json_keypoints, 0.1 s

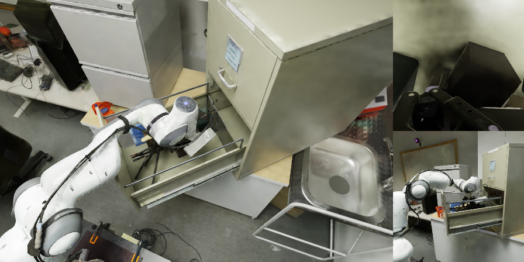R 620 -185 208, 9 13 -99, -91 41 -3, 90. Camera 168 -448 1099, 51 22 -83, 39 -92 -1
{"arm": {"points": [609.5, -200.8, 326.2, 670.2, -208.0, 209.3, 570.3, -162.8, 206.1]}}

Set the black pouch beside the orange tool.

{"arm": {"points": [606.9, -194.6, 315.3, 669.7, -203.4, 199.6, 570.0, -157.9, 194.1]}}
